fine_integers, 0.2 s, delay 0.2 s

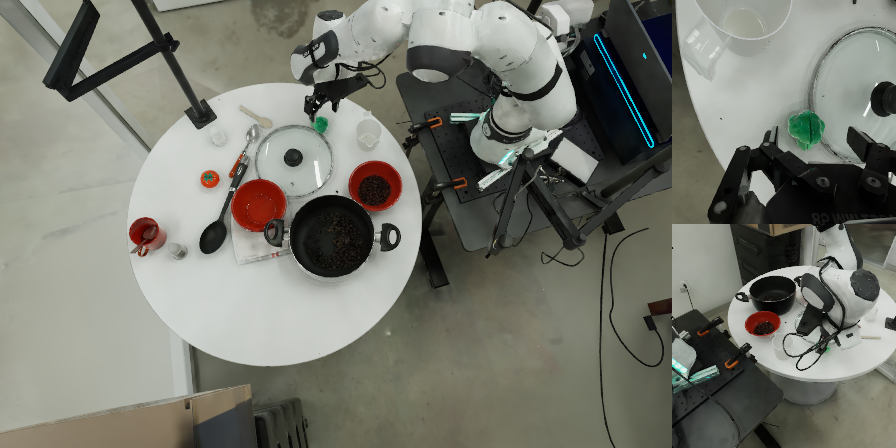R 439 -264 69, 17 31 -93, 91 32 27, 83. Camera 626 450 1430, -8 -26 -96, -95 31 0
43925,-26432,6852,-17190,-25258,-5589,8320

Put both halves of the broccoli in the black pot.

44683,-26802,4517,-17338,-25308,-5359,8303
